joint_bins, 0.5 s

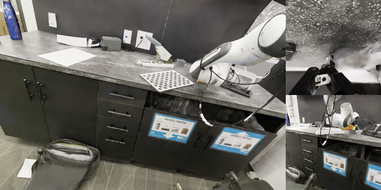R joints -16 53 1 -85 10 189 -10, 845 -248 35, 73 -22 -64, 29 96 0, 59. Camera 35 370 368, 81 -25 -53, -18 -97 19

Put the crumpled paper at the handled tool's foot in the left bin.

131 113 124 121 129 119 129 54
